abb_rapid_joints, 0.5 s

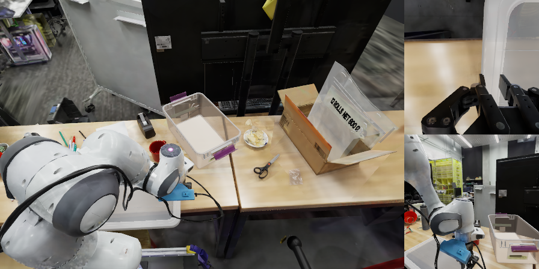R joints -10 -8 -27 -164 -5 159 -31, 294 -204 33, 0 1 -100, 2 100 1, 28. Camera -181 -277 976, 66 -5 -75, -7 -100 1
MoveAbsJ [-10.1,-7.5,-26.5,-164.1,-4.9,159.2,-31.0], vmax, fine, tool0;
g_MoveTo 28.1;

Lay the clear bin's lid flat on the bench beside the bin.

MoveAbsJ [-9.1,-4.4,-26.9,-163.6,-2.8,161.3,-33.6], vmax, fine, tool0;
g_MoveTo 45.1;
